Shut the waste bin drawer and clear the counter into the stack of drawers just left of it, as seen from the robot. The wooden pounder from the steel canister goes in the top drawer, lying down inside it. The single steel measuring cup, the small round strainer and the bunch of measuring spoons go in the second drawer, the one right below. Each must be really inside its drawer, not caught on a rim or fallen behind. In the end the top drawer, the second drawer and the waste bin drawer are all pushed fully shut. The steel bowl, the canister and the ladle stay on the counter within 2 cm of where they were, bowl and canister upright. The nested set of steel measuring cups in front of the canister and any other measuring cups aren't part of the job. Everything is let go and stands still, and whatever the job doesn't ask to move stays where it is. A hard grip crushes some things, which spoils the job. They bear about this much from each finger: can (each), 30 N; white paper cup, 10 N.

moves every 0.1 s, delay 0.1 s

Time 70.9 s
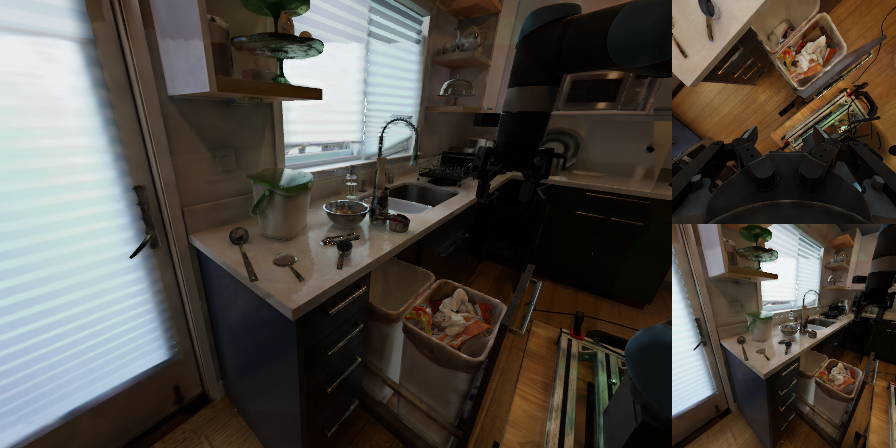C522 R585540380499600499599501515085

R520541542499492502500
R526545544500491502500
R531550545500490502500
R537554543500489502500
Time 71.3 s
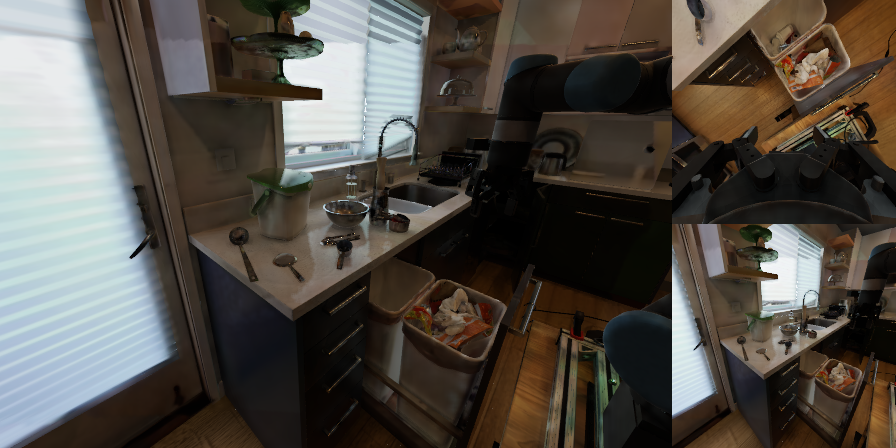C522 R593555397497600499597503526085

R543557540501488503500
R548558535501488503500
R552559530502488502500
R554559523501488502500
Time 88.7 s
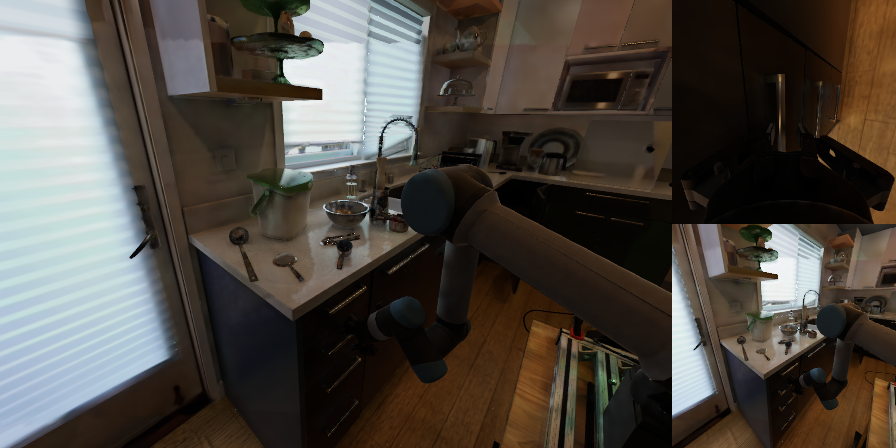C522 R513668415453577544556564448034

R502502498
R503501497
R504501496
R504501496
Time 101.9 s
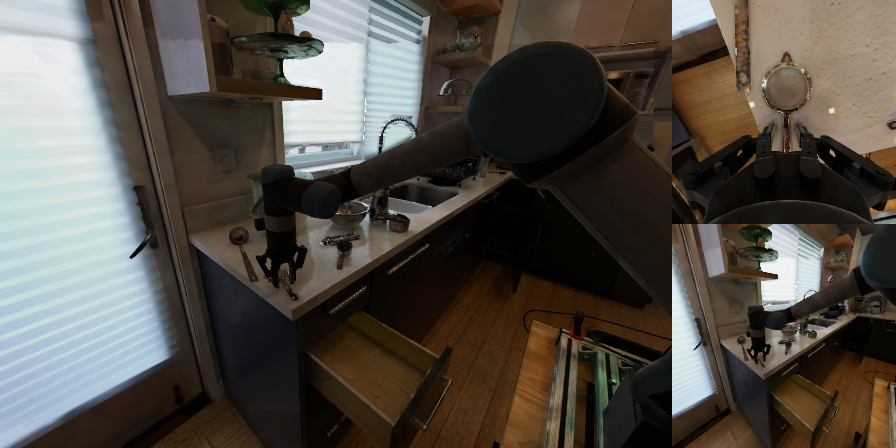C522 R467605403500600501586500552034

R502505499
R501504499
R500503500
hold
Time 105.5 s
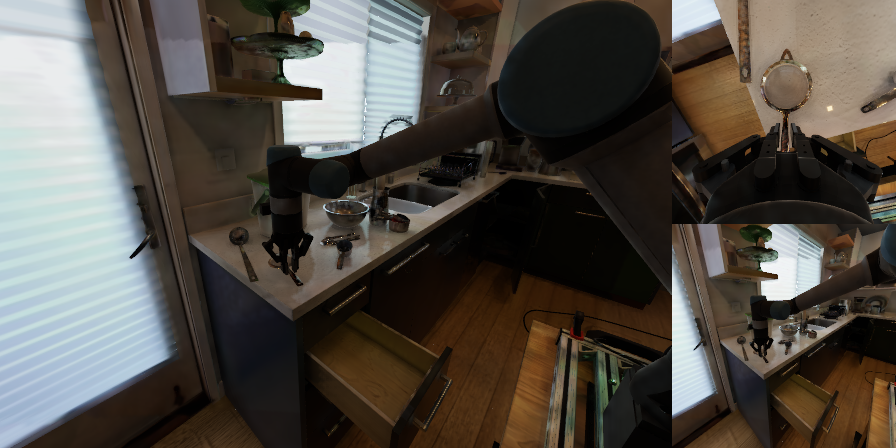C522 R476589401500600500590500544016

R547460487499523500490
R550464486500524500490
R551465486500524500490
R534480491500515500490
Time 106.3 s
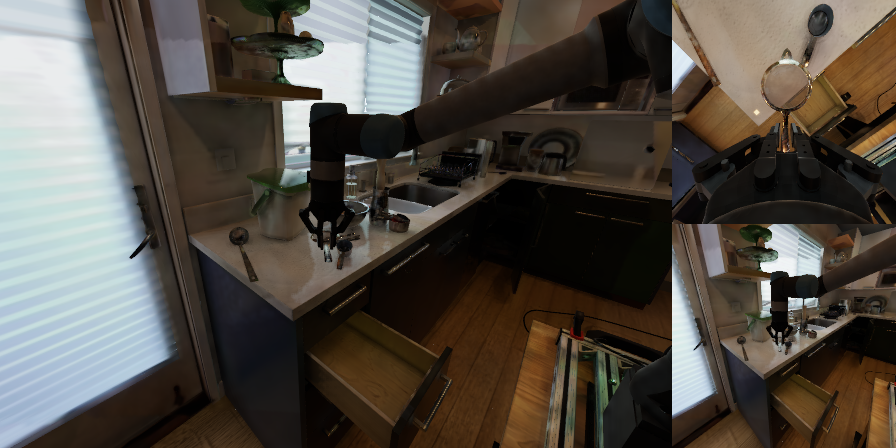C522 R497572395499600500599501511016

R501503500
R501503500
R501502500
R500502499
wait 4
R504508500500503500490
R514526501500510500490
R530551501500520499490
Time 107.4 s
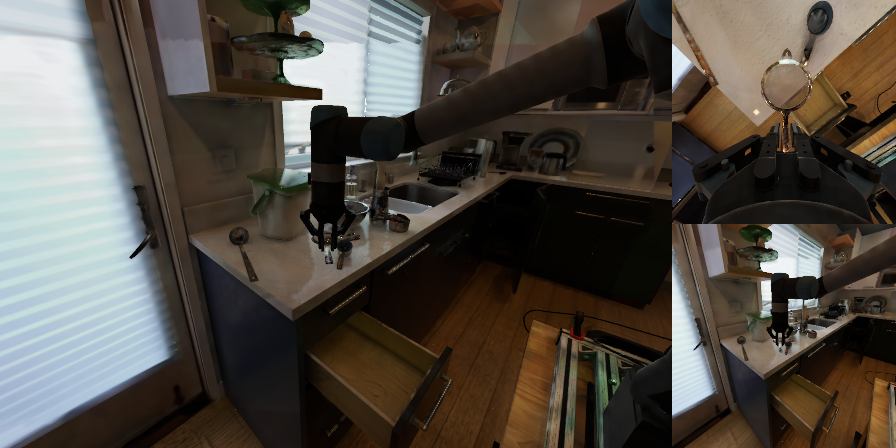C522 R498576395500600500600500507016

R546570498500530500490
R560580492500536500490
R569580484500539500490
R571572477500538500490
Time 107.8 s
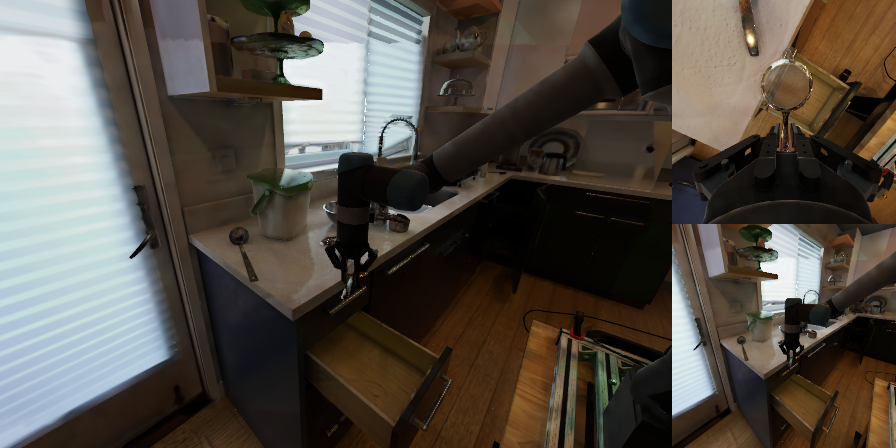C522 R518603393500600500594500466016

R567559473500535500490
R556543474501528500490
R536525482501518500490
R516510492500508500490
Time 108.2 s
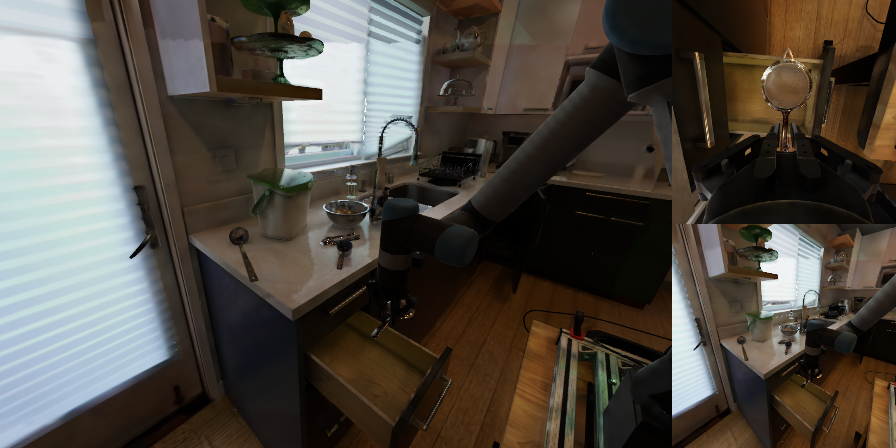C522 R539621383500600500575500434016

R504502499
hold
hold
hold
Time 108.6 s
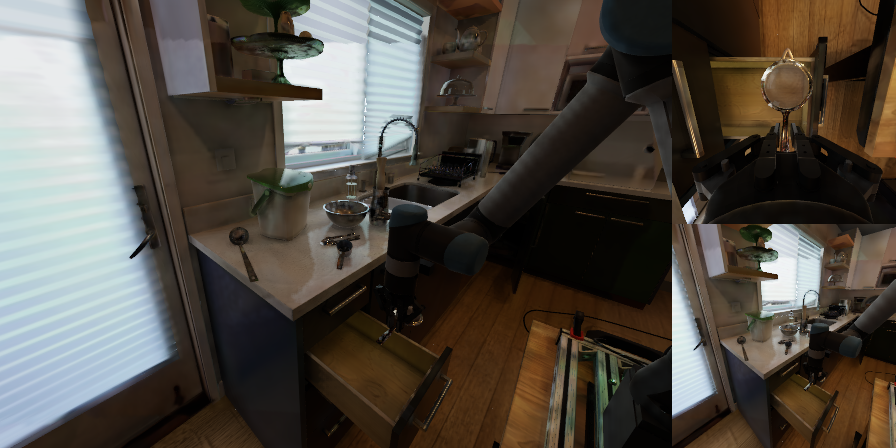C522 R540622383500600499574500433016

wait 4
R498505502
R495522506
R492547510
R490570511
R493587508
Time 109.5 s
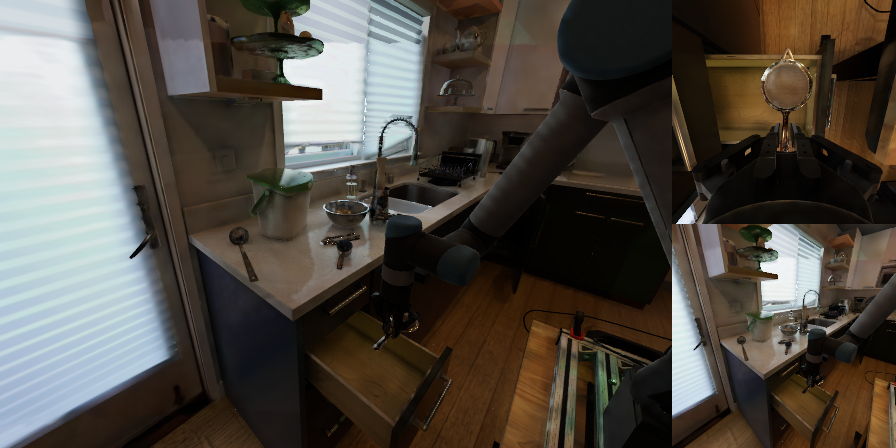C522 R538636386500600500574500433016

R497596502
R503598496
R508589491
R510572488
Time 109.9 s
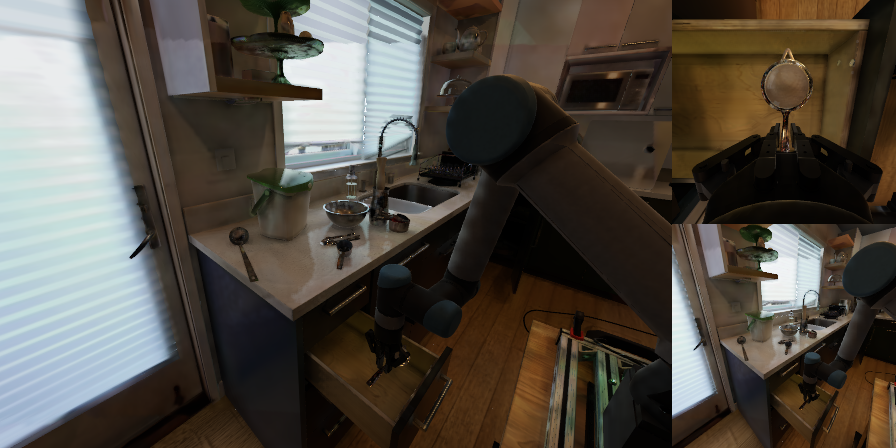C522 R538670386500600500574500433016

R508546490
R504521495
R501506498
hold
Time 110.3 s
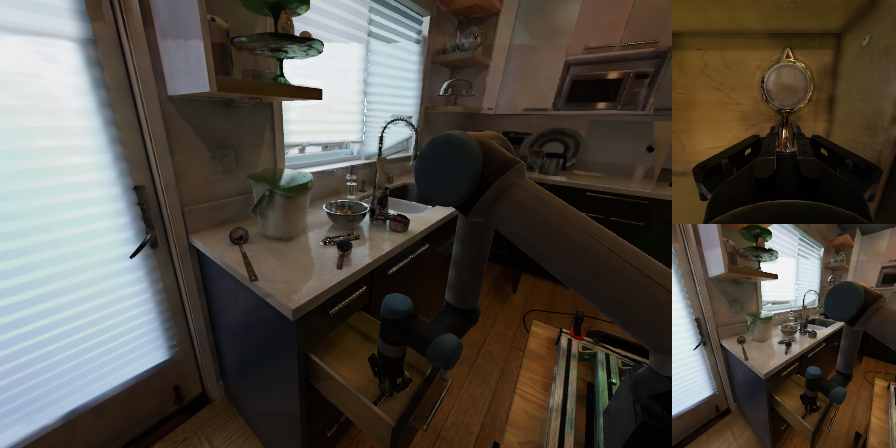C522 R540681383500600500574500433016

hold
hold
R499501499500500500524
R499500500500500500524
R500500500500500500524
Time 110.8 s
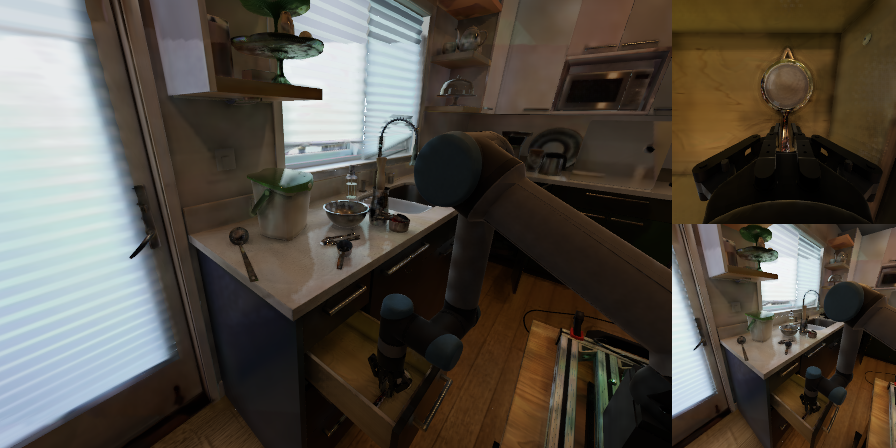C522 R540681383500600500574500433024

R500499500500500500516
R499475500
R499451501
R497433503500503500500
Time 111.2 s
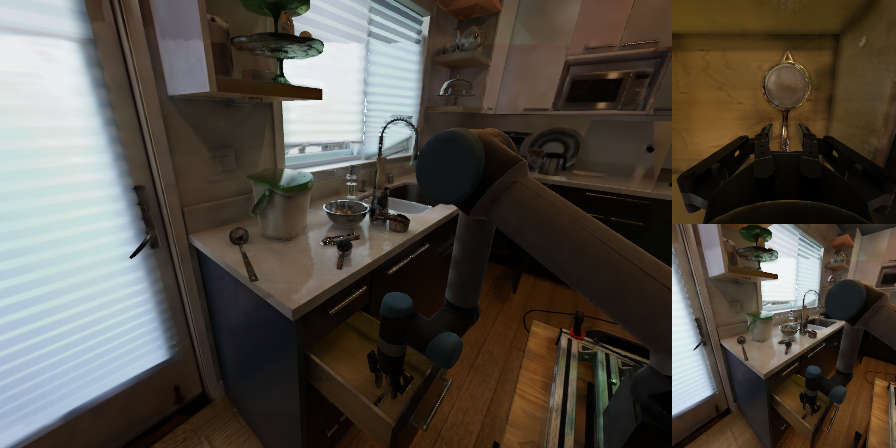C522 R540674383500600500574500433040

R495432505501506500500
R492433507501508500500
R491433508500508500500
R488434510500507500500
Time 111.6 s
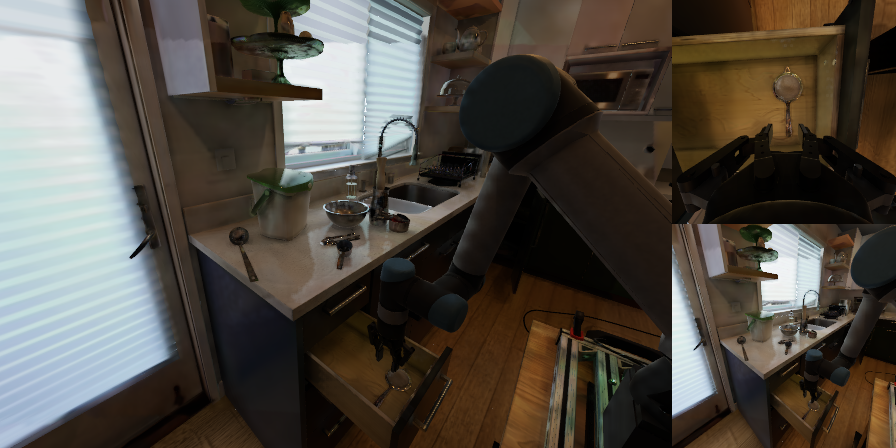C522 R538650386500600500568500427040

R487434511500507500500
R484435515500508500500
R482435516500508500500
R479437519500508501500
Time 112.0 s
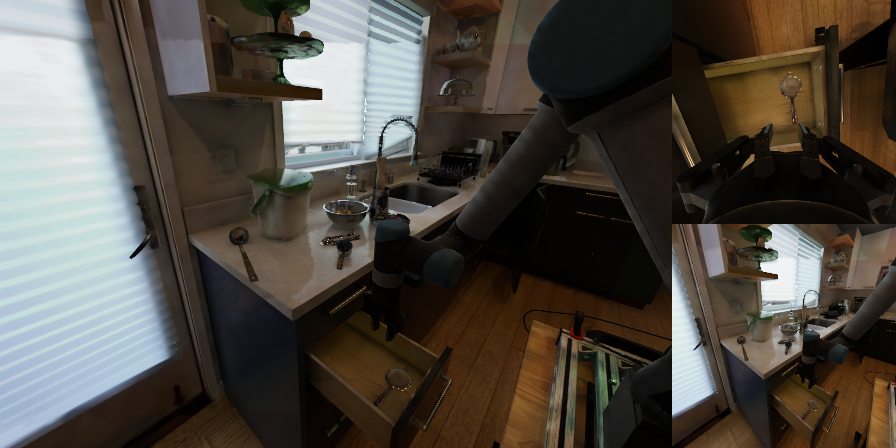C522 R533628390501600499561499421040

R478437520501507501500
R476439522501508501500
R474440523501508500500
R472442525500508500500
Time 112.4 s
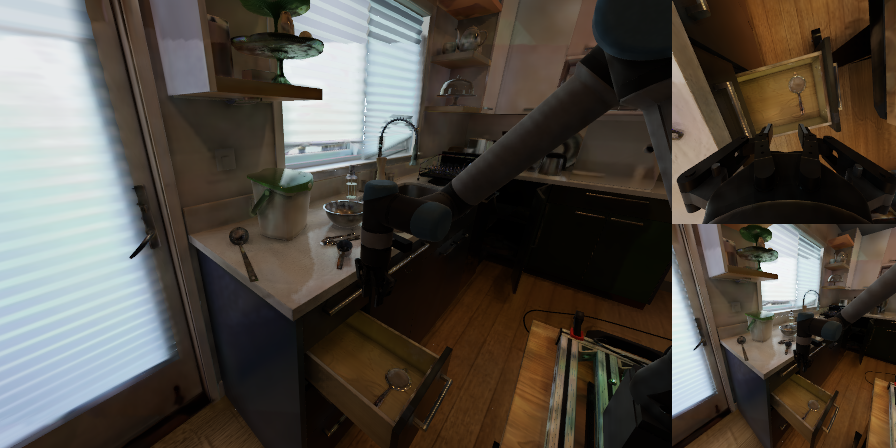C522 R524606398500600500553500415040

R471443526500507500500
R482463517500505501500
R491482507
R499497500
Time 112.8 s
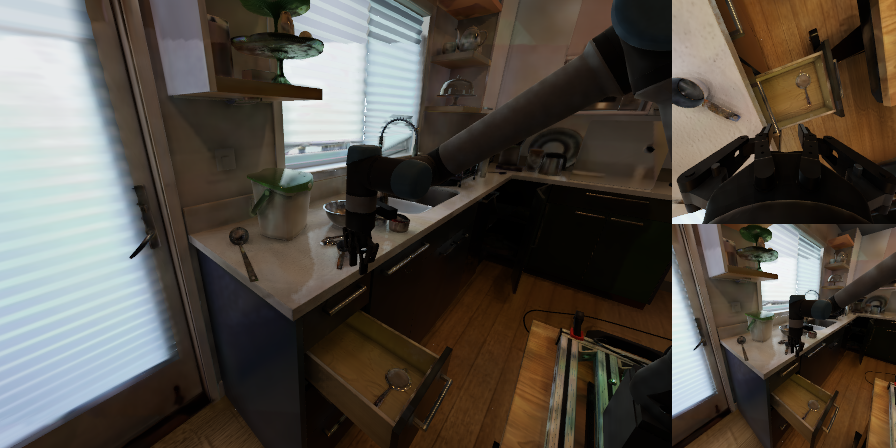C522 R517593404500600499547499412040

R499497500
R500497500
R500497499
hold
hold
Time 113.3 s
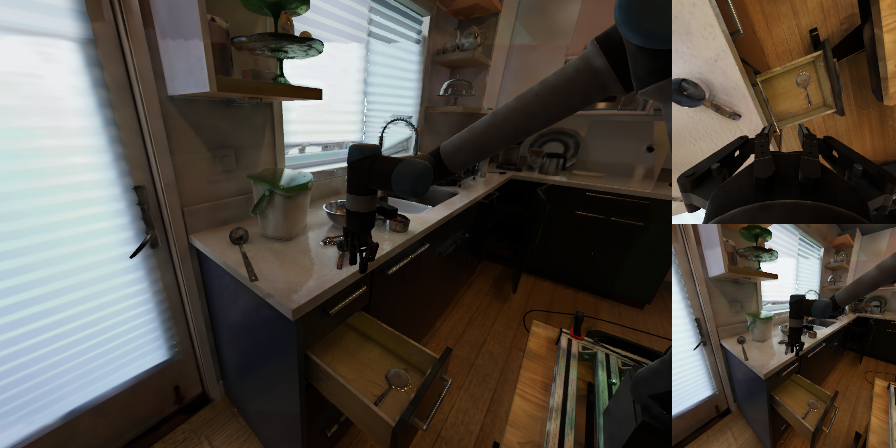C522 R517592404500600500547500412040

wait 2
R498500503
R493499513
R485498527
R477498541
R472499552
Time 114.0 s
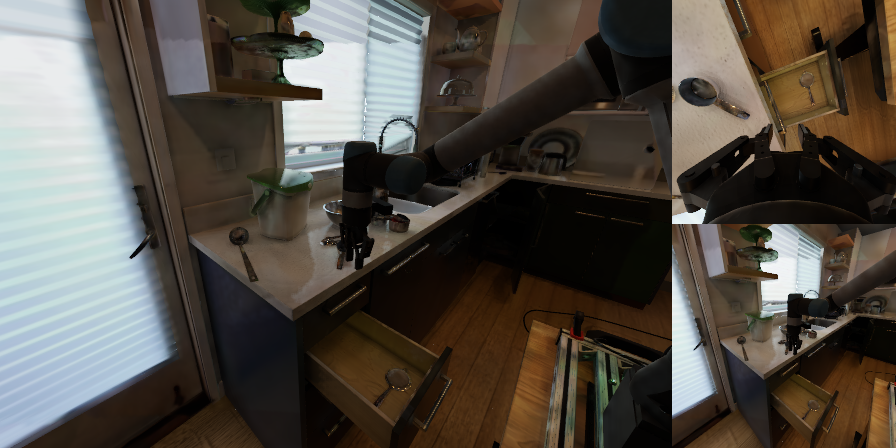C522 R512591412500600500547500412040

R470500560
R469501566
R470502569
R473506568
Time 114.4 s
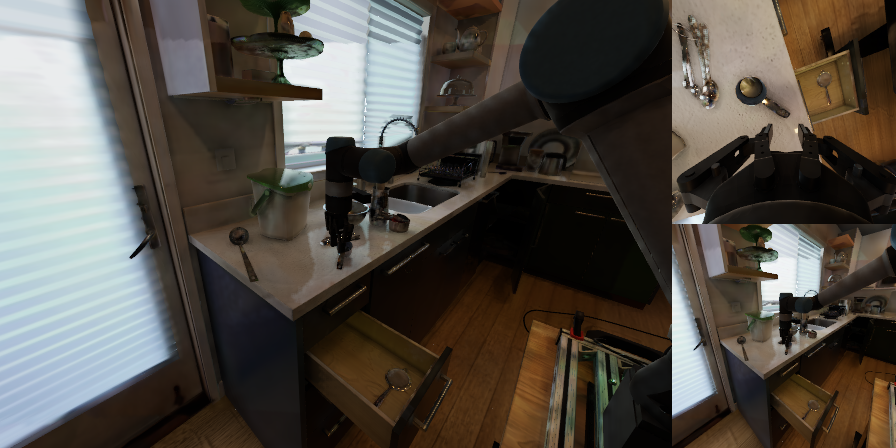C522 R501590434500600500547500412040

R477507566
R481509561
R486509555
R490510547
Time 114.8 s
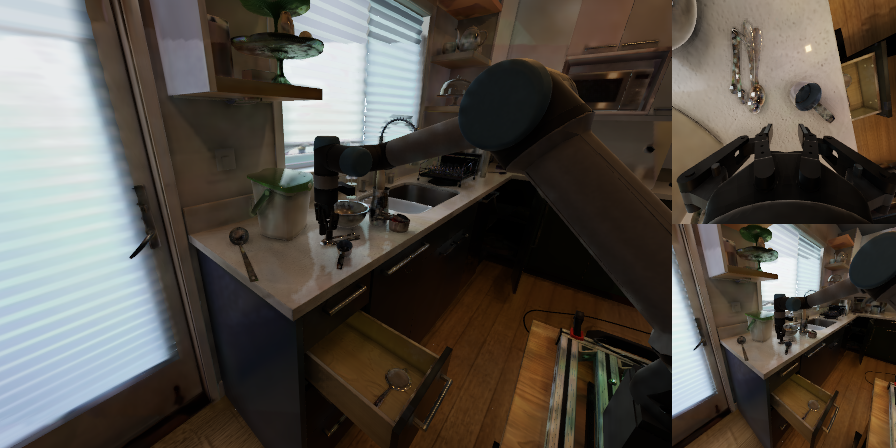C522 R492592456500600500547500412040

R494510539
R496510529
R499507518
R500506508
